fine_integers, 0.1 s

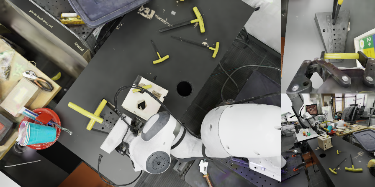R 524 261 120, 42 0 -91, 2 -100 1, 80. Camera 476 209 1111, 8 -11 -99, -83 -56 0
52425,26062,11971,30619,273,6688,7993

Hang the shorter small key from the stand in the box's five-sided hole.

51687,25945,12382,30788,392,6529,3938
